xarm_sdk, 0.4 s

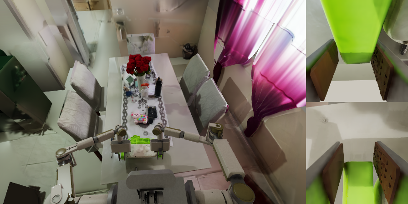R 360 -75 80, -45 0 -89, 1 100 -1, 31. L 361 229 77, -44 0 -90, -1 -100 0, 35. Camera -73 -2 1302, 64 -2 -77, -4 -100 0
right.set_servo_cartesian([360.3, -75.5, 79.7, -179.5, -26.7, 179.4])
right.set_gripper_position(315)
left.set_servo_cartesian([361.5, 228.9, 77.2, -179.9, 26.4, -0.3])
left.set_gripper_position(349)

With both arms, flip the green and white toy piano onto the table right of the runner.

right.set_servo_cartesian([381.5, -79.9, 78.2, -179.5, -19.1, 180.8])
right.set_gripper_position(46)
left.set_servo_cartesian([374.8, 224.9, 75.5, -179.8, 18.8, 1.2])
left.set_gripper_position(44)
